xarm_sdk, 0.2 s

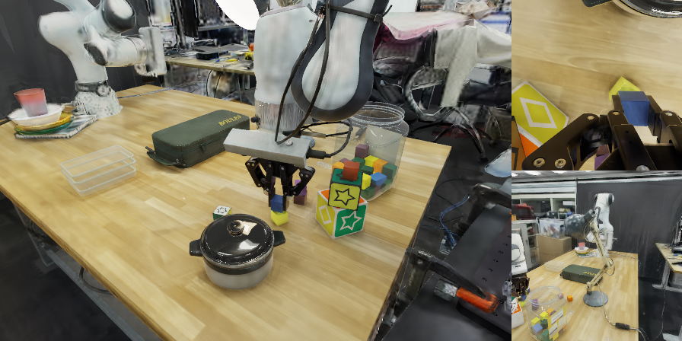R 468 160 49, 0 0 -100, 92 40 0, 25. Camera 116 518 405, 66 -56 -49, -66 -75 -3
arm.set_servo_cartesian([467.9, 159.6, 48.9, 179.9, 0.1, 113.4])
arm.set_gripper_position(246)

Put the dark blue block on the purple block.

arm.set_servo_cartesian([471.3, 130.2, 99.9, 180.0, 0.0, 115.8])
arm.set_gripper_position(0)
